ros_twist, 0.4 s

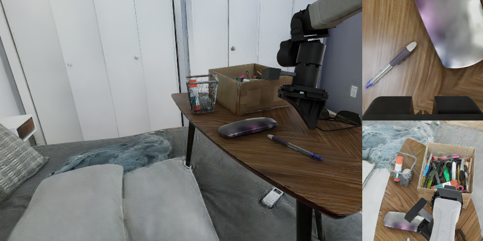R 384 -6 28, -17 28 -95, 88 -39 -27, 2. Camera -58 474 304, 88 -26 -39, -31 -95 -6

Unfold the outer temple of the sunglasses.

twist: {linear: {x: -0.051, y: 0.003, z: 0.000}, angular: {x: 0.04, y: 0.11, z: 0.51}}
gripper: {position: 0.000}
